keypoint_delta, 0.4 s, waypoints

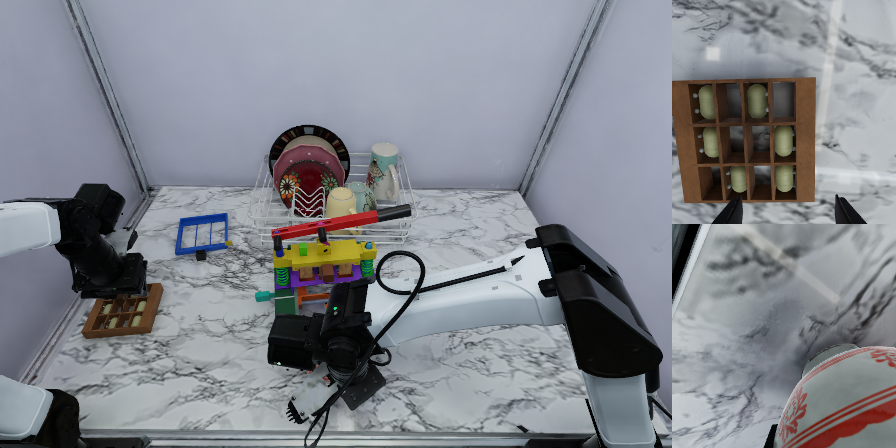R 33 595 308, 7 95 31, -58 -22 79, 7. L -394 562 458, -3 97 26, 99 0 12, 54. Camera 652, 1 64 77, 100 -2 0

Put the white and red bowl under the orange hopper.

R501514499503498505510502494 L501500500502499502493498500
